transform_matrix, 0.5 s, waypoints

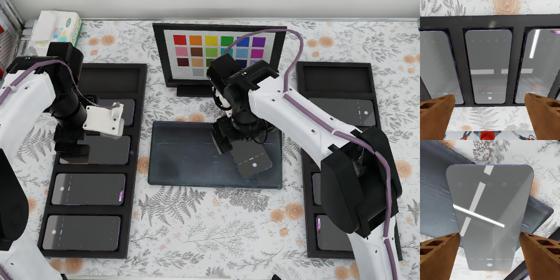R 367 -53 66, 4 0 -100, 44 -90 2, 75. L 357 296 92, -1 -1 -100, -100 0 1, 88. Camera -6 -3 863, 42 3 -91, 2 -100 -2
right matrix: 0.898 0.437 0.042 0.367 0.437 -0.899 0.002 -0.053 0.039 0.017 -0.999 0.066; gripper: 0.075
left matrix: -0.001 -1.000 -0.005 0.357 -1.000 0.001 -0.006 0.296 0.006 0.005 -1.000 0.092; gripper: 0.088

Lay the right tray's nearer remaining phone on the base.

right matrix: 0.991 0.137 0.011 0.363 0.137 -0.991 0.006 0.006 0.012 -0.004 -1.000 0.064; gripper: 0.063
left matrix: 0.000 -1.000 -0.004 0.357 -1.000 0.000 -0.006 0.296 0.006 0.004 -1.000 0.092
